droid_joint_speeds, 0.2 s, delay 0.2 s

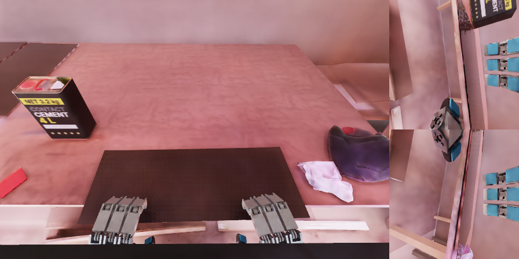R joints 98 -85 -14 61 -118 -109 -68, 285 -154 26, 71 10 -69, -67 39 -63, 67, tips -101 -55 142, -116 -136 144, -91 -155 141, -64 -171 138. L joints -89 -98 26 71 122 -111 97, 279 144 27, 67 -1 -74, 68 41 61, 74, tips -102 55 141, -117 144 143, -89 159 142, -59 171 138. Torso joints 455. Base. Head 0 47. Camera 128 1 603, 68 -1 -73, -1 -100 1

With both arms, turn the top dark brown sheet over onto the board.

[-0.01, -0.02, -0.01, -0.08, 0.02, -0.04, 0.05, 0.50, 0.000, 0.000, 0.000, 0.000, 0.000, 0.000, 0.000, 0.000, 0.000, 0.000, 0.000, 0.000, 0.05, 0.03, -0.08, -0.10, 0.07, 0.01, -0.08, 0.49, 0.000, 0.000, 0.000, 0.000, 0.000, 0.000, 0.000, 0.000, 0.000, 0.000, 0.000, 0.000, 0.000, 0.000, 0.000, 0.00, 0.00, 0.00]
